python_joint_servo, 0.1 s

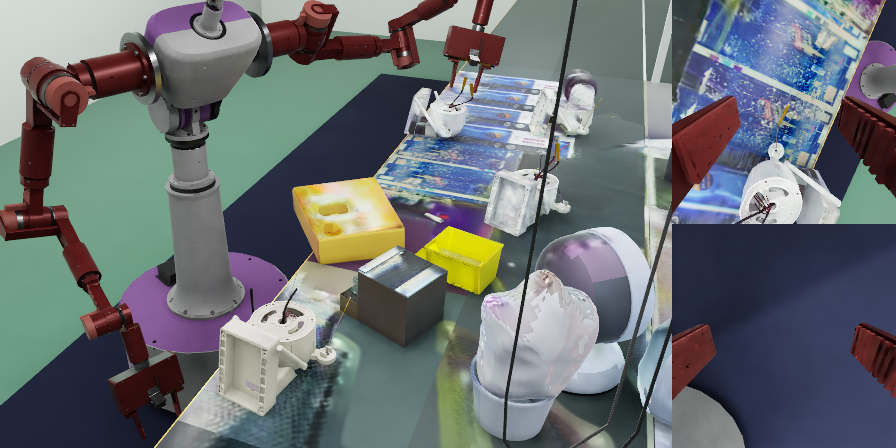R joints 118 -76 -87 -76 17 52 -7, 442 -410 -381, 32 -1 -95, -1 -100 1, 92. L joints -6 12 -60 -84 -102 115 30, 447 683 236, 6 -34 -94, -65 -73 22, 64. Base. Camera 1590 -875 849, -64 59 -50, 67 74 0
right.servo_j([2.058, -1.324, -1.520, -1.333, 0.300, 0.914, -0.121])
right.gripper.move(0.092)
left.servo_j([-0.096, 0.203, -1.044, -1.466, -1.782, 2.007, 0.519])
left.gripper.move(0.064)
base.move(0.000, 0.000, 0.000)

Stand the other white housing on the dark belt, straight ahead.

left.servo_j([0.068, 0.033, -1.079, -1.458, -1.900, 1.934, 0.762])
